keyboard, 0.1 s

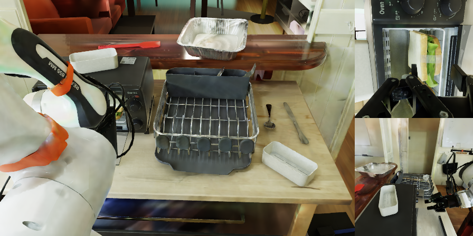R -246 580 769, 12 38 92, -2 92 -38, 50. Camera 713, -1 60 80, 100 2 0

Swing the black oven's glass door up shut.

> r1 s3 x1
